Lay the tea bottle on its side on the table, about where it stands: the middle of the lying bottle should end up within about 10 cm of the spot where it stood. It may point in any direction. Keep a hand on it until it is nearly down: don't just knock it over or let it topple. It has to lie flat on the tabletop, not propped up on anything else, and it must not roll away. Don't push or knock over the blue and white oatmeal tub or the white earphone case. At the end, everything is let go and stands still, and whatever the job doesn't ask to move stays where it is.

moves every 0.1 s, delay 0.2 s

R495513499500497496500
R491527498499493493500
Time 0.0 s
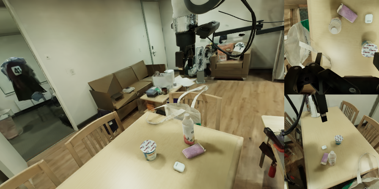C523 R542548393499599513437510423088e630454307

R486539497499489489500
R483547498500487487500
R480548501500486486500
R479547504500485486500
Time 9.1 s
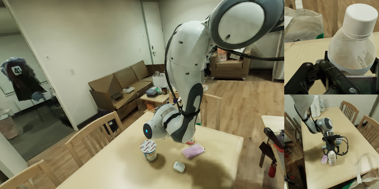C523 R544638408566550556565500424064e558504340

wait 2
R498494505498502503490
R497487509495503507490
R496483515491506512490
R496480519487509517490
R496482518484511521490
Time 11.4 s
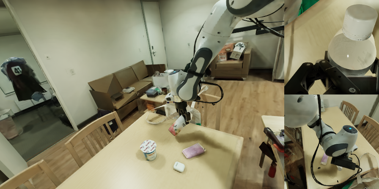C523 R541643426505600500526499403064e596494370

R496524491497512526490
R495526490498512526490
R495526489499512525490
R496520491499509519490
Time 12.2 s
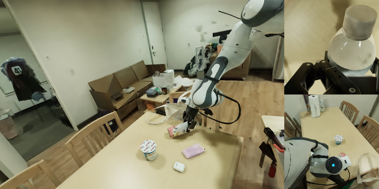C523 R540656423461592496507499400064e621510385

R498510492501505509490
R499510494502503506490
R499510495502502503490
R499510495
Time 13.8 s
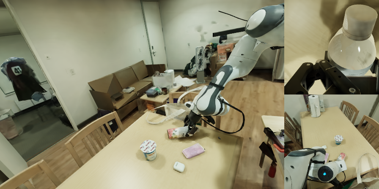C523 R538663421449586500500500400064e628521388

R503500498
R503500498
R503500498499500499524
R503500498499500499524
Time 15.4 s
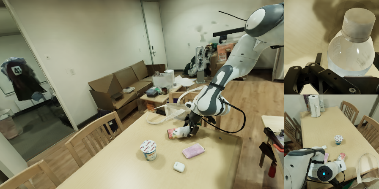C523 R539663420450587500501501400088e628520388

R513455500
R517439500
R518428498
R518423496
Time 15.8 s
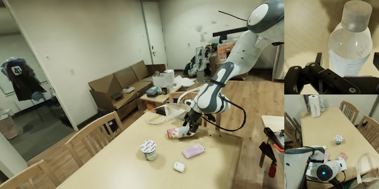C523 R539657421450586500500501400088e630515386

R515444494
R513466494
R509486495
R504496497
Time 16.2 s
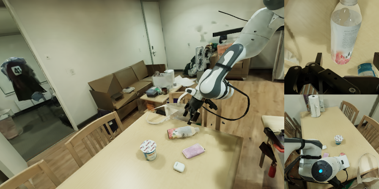C523 R542638421450587500501500400088e636501381

hold
R501499502
R501499503
R500499503
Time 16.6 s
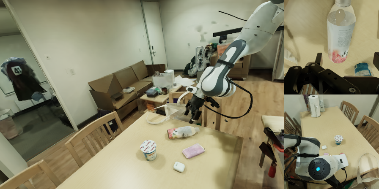C523 R544636420451587499501500400088e637497379

R499499502
R498500501
R498500500
R498501500
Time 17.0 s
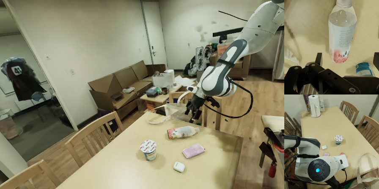C523 R545635420451587500500500400088e638497379

hold
hold
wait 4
R500500502
R499500502
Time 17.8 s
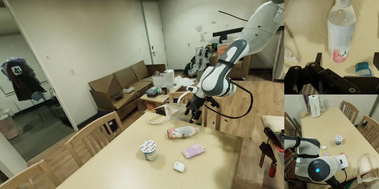C523 R544635420451587499501500400088e638498379

hold
hold
hold
hold
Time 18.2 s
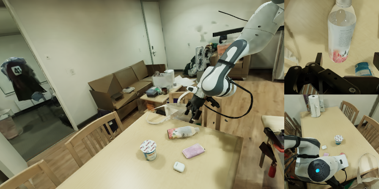C523 R544635420450587499501500400088e638498379

hold
hold
hold
hold
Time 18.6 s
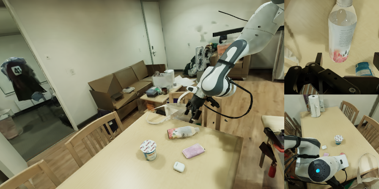C523 R544635420450587500501500400088e638498379

hold
hold
hold
hold
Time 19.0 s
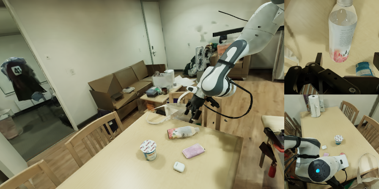C523 R544635420450587500501500400088e638498379

done
